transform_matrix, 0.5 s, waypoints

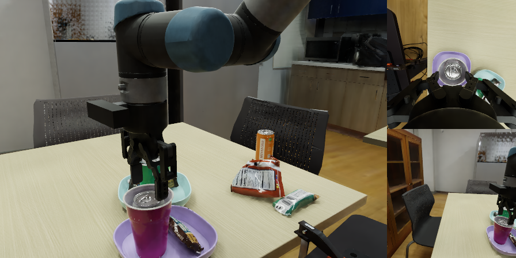R 420 153 146, 0 -1 -100, 100 0 0, 72. Camera 17 401 389, 72 -63 -28, -66 -75 0
matrix: 0.002 1.000 0.001 0.420 1.000 -0.002 -0.005 0.153 -0.005 0.001 -1.000 0.146; gripper: 0.072

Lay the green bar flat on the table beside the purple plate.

matrix: 0.000 1.000 0.002 0.403 1.000 0.000 -0.006 0.072 -0.006 0.002 -1.000 0.200
